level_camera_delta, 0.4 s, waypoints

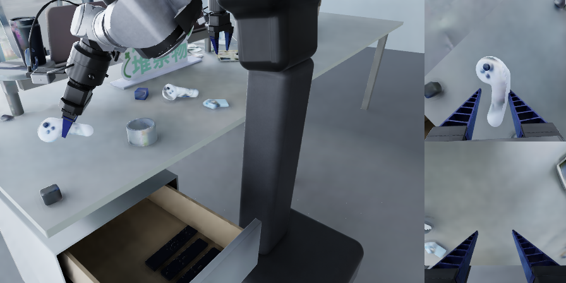R 41 382 1398, 0 100 1, 61 -1 79, 71. L -378 411 752, -50 87 -3, -6 0 100, 54. Camera 754, 0 51 86, 100 0 0

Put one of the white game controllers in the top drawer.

R500500500500500500501 L598511384501486500460
